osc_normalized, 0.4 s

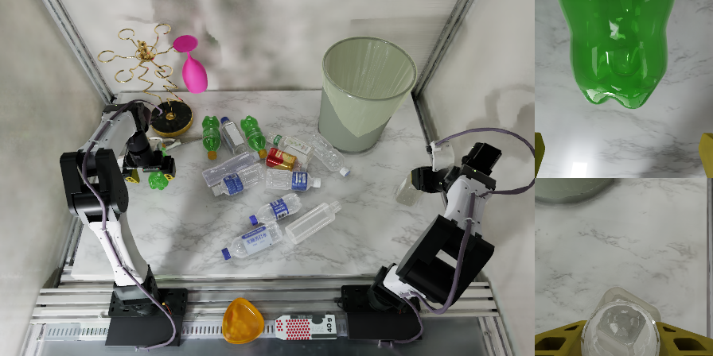R 304 -446 149, 63 7 -77, 12 -99 1, 34. L 340 329 83, -16 -2 -99, 7 -100 0, 86. Camera -164 -10 951, 50 0 -87, -1 -100 -1

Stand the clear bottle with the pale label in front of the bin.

[-0.002, 0.001, -0.002, 0.000, 0.000, 0.000, -0.74, 0.002, 0.001, 0.000, 0.000, 0.000, 0.001, -0.84]
